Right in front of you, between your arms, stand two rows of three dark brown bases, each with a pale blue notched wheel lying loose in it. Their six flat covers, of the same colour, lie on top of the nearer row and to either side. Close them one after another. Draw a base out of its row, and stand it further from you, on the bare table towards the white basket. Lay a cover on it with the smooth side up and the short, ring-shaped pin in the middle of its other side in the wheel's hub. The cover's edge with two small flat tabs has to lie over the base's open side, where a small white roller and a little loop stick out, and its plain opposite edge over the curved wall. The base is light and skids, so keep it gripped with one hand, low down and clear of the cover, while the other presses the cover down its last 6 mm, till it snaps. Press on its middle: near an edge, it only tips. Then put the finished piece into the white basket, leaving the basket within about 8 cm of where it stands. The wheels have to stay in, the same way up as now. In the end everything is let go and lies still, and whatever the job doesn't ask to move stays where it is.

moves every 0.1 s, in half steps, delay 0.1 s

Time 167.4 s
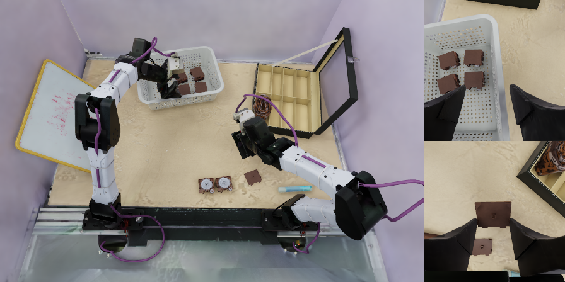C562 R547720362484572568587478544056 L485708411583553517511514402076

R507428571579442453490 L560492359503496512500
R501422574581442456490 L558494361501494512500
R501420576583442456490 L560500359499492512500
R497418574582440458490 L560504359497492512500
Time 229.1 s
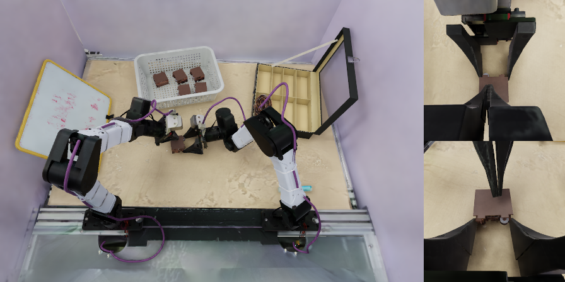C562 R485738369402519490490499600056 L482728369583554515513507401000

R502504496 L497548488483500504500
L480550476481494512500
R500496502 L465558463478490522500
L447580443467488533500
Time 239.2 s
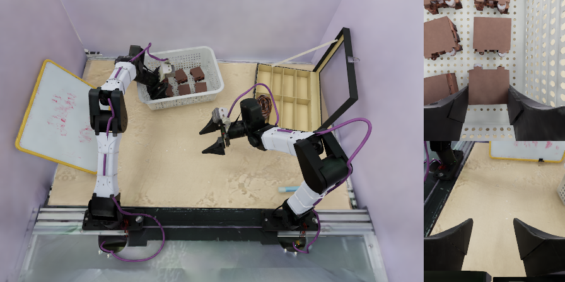C562 R503709357402519489489499599070 L466738431572568516521502402058

L504492500
L504492500
L504492500
L504492500
L504492500
L504494500
L504494500
L504494500
L504494500
L504494500
L504494500
L502494500
L502494500
L500494500
L500496500
L500496502500500500514
L500494500500500500510
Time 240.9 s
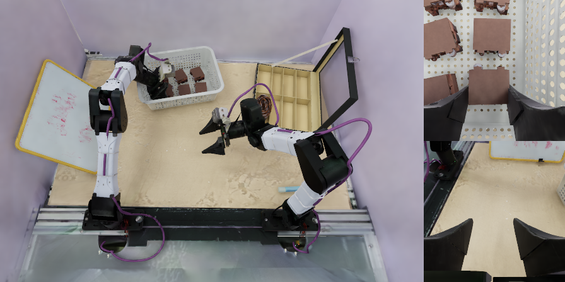C562 R503709357402519489489499599070 L466738431572567516520502402058

L500486502502500500509
L500484500
L500454502508500501500
L499422506514500499500
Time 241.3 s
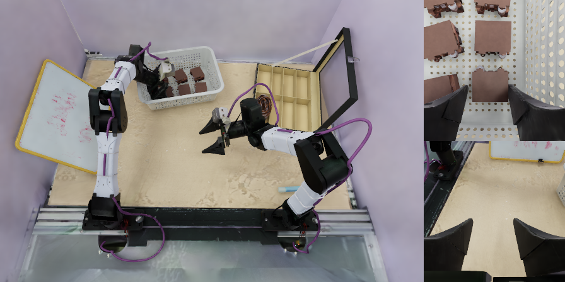C562 R503709357402519489489499599070 L466737431573567516520502402067

L499376506526500499500
L498334504534500499500
L491314489538500498500
L484316478536500497500
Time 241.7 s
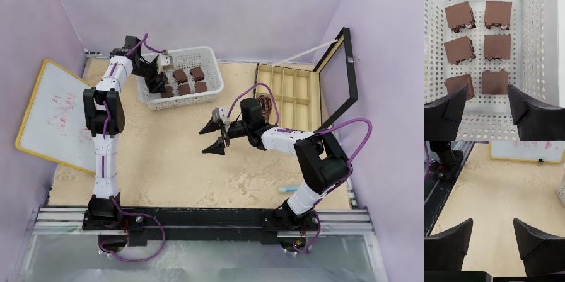C562 R502709357402519489489499599070 L466716433574562526520516403067

L461358450526500499500
L442394432516500502500
L432444429
L433470441
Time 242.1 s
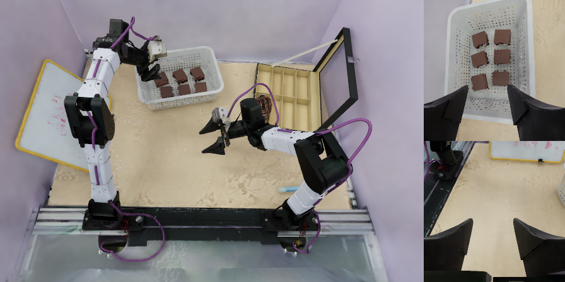C562 R502709357402519489489499599070 L461692425575557534521529406067

L459496462
L480516474494502503500
L491522485494502501500
L493520489
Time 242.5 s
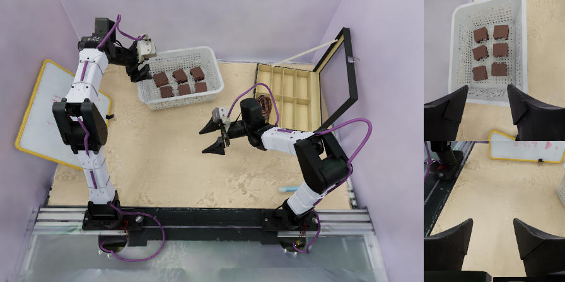C562 R502709357402519489489499599070 L457690421575557534520529407067

L493520491
L491518493
L490514495
L490506497
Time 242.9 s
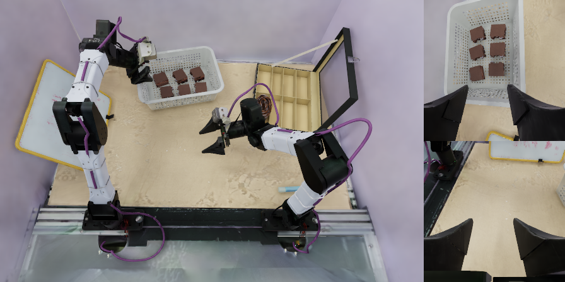C562 R502709357402519489489499599070 L457692420575558533520527406067

L494500499
hold
L500496500
L500496500
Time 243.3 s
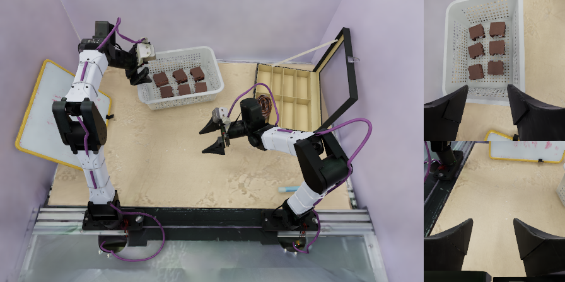C562 R502709357402519489489499599070 L456692420575558533520527406067

hold
hold
hold
hold
hold
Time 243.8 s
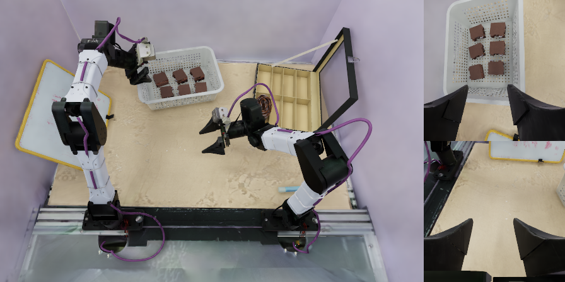C562 R502709357402519489489499599070 L456692420575558533520528406067

hold
hold
hold
hold
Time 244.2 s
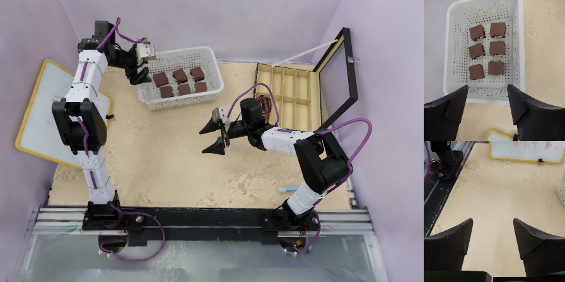C562 R503709357402519489489499599070 L456692420575558533520528406067

hold
hold
hold
hold
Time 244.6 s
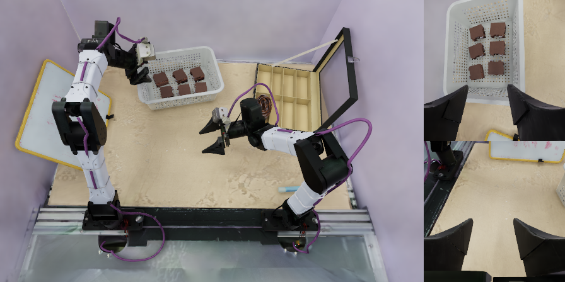C562 R503709357402519489489499599070 L456692420575558533520528406067

hold
hold
hold
hold
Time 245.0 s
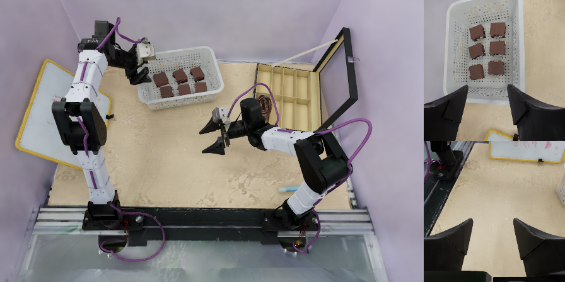C562 R503709357402519489489499599070 L456692420575558533520528406067

done
